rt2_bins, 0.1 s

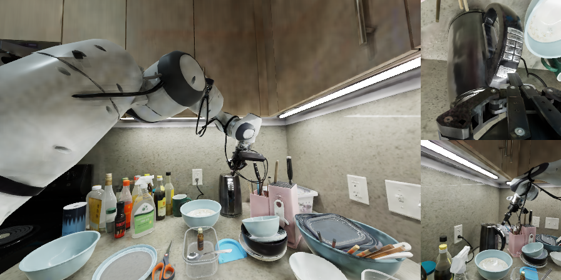R 776 53 265, 19 45 -87, -79 59 13, 1. Camera 55 -248 403, 85 52 8, 53 -85 -3

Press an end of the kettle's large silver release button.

0 129 129 125 128 128 128 251
